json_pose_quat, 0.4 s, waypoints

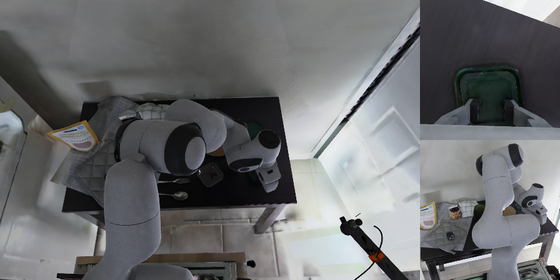R 417 -351 17, 0 -2 -100, -93 -36 1, 31. Camera 1 -162 1105, 46 0 -89, 0 -100 0
{"arm": {"position": [0.417, -0.351, 0.017], "rotation": [0.008, 0.823, -0.568, 0.004], "gripper": 0.031}}

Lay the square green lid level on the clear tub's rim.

{"arm": {"position": [0.376, -0.344, 0.017], "rotation": [0.004, 0.778, -0.628, -0.002]}}
